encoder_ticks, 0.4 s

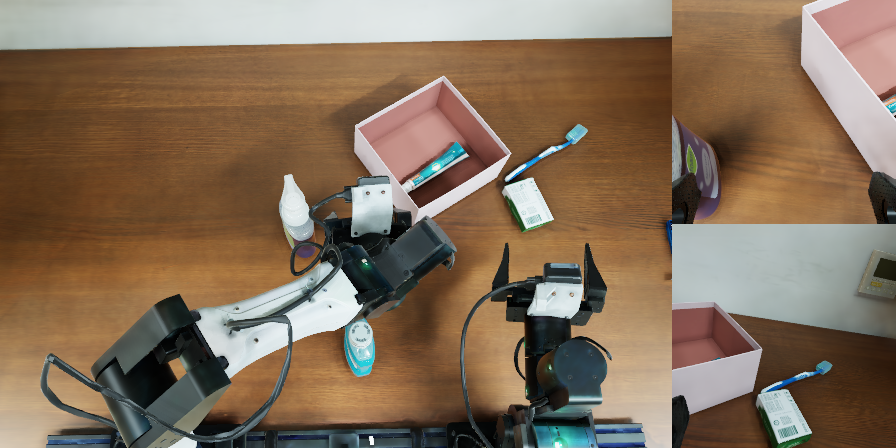R joints -2 1 1 -4 6 -13, 244 -276 192, 99 -14 -5, -13 -96 24, 98. L joints -57 102 69 -27 -46 -49, 326 -28 140, 78 11 -61, 12 -99 -3, 80. Camera -1 7 920, 37 0 -93, -1 -100 -1
2024,2055,2061,2003,2122,1899,98,1395,3213,2828,1740,1525,1493,80

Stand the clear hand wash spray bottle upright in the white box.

2024,2055,2061,2003,2122,1899,98,1333,3194,2845,1497,1402,1184,80
